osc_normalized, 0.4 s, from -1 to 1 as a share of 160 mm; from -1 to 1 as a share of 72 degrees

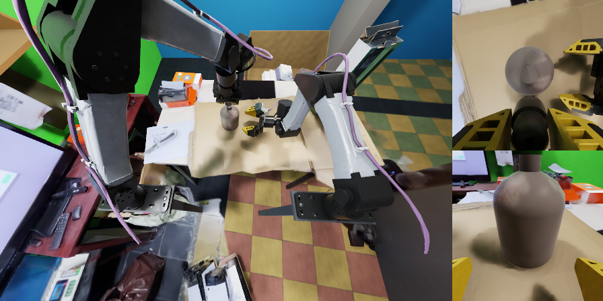R 395 -60 70, 14 98 -14, 99 -15 -1, 93. L 382 25 209, 29 -2 -96, -7 -100 0, 29. Camera -37 4 640, 42 4 -91, 5 -100 -2

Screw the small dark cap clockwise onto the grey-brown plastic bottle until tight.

[0.036, 0.096, -0.080, 0.000, -0.003, -0.002, -1.00, 0.000, 0.000, 0.000, 0.000, 0.000, 0.000, 1.00]
